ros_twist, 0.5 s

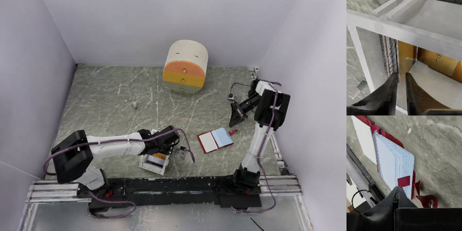R 303 -317 44, -26 72 -65, 22 -61 -76, 0. L 203 51 71, 42 -26 -87, -82 30 -49, 8. Camera -175 35 938, 51 -5 -86, -3 -100 4

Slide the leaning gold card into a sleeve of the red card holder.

right_twist: {linear: {x: 0.000, y: 0.000, z: 0.000}, angular: {x: 0.00, y: 0.00, z: 0.00}}
right_gripper: {position: 0.000}
left_twist: {linear: {x: 0.000, y: -0.001, z: -0.005}, angular: {x: 0.00, y: 0.00, z: 0.00}}
left_gripper: {position: 0.008}
